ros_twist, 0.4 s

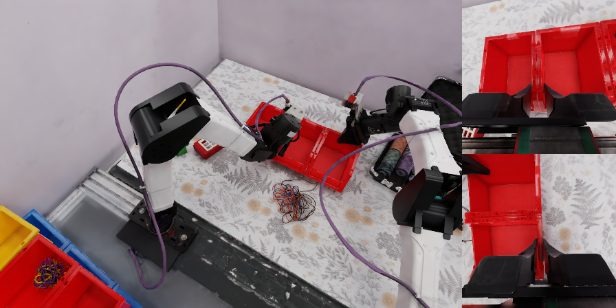R 514 -41 66, 2 76 -65, 100 -2 1, 10. L 404 133 63, 85 4 -52, -4 -99 -14, 26. Camera -118 8 706, 50 29 -81, 50 -86 0

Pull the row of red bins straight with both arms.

right_twist: {linear: {x: 0.002, y: 0.000, z: -0.002}, angular: {x: 0.01, y: 0.00, z: 0.00}}
right_gripper: {position: 0.000}
left_twist: {linear: {x: -0.001, y: 0.000, z: 0.000}, angular: {x: -0.01, y: 0.01, z: -0.01}}
left_gripper: {position: 0.000}
